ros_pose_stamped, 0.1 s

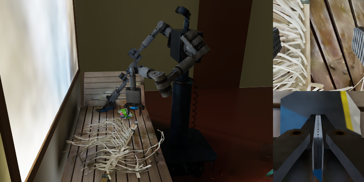R 596 -229 24, 65 2 -76, 3 -100 1, 0. L 371 297 199, -6 -16 -99, -94 34 0, 71. Camera 509 1777 909, -10 -93 -34, -99 10 0
right_pose: {position: {x: 0.5956, y: -0.2294, z: 0.0237}, orientation: {x: -0.938, y: -0.018, z: -0.346, w: 0.002}}
right_gripper: {position: 0.0000}
left_pose: {position: {x: 0.3709, y: 0.2970, z: 0.1985}, orientation: {x: 0.572, y: -0.816, z: 0.050, w: 0.069}}
left_gripper: {position: 0.0706}

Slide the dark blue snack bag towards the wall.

right_pose: {position: {x: 0.5972, y: -0.2201, z: 0.0227}, orientation: {x: -0.936, y: -0.023, z: -0.350, w: 0.003}}
left_pose: {position: {x: 0.3710, y: 0.2970, z: 0.1987}, orientation: {x: 0.572, y: -0.816, z: 0.050, w: 0.069}}
left_gripper: {position: 0.0703}
